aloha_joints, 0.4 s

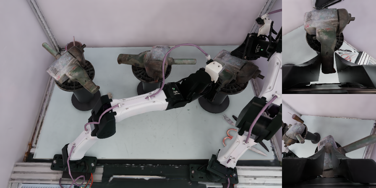R joints -26 104 109 -54 -51 -17, 435 -370 310, 71 54 -46, 40 -84 -37, 24. L joints -67 132 123 -11 -15 -13, 301 -281 247, 63 -71 -31, -71 -69 12, 47. Camera -192 -49 967, 52 8 -85, 8 -100 -4
[-1.168, 2.299, 2.155, -0.197, -0.264, -0.218, 0.55, -0.460, 1.808, 1.909, -0.936, -0.890, -0.294, 0.28]

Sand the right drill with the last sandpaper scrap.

[-1.165, 2.300, 2.162, -0.211, -0.265, -0.223, 0.01, -0.418, 1.857, 1.930, -0.924, -0.873, -0.269, 0.00]
